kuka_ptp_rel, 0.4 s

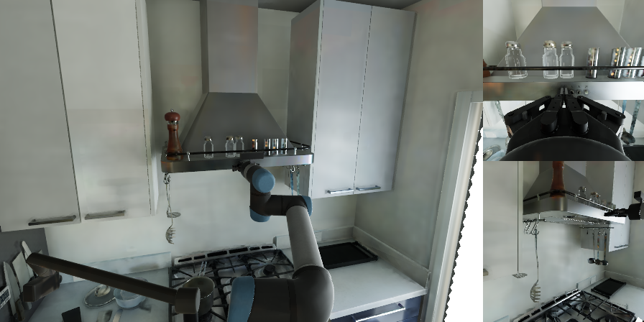R joints -200 -104 91 -167 -71 0, 553 29 778, 100 -1 0, -1 -100 0, 1. Camera -506 331 1019, 94 -27 -20, -27 -96 0

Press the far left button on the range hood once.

PTP_REL {A1 0.13, A2 0.22, A3 -0.17, A4 -0.06, A5 -0.14, A6 0.00}
GRIP(0.3)
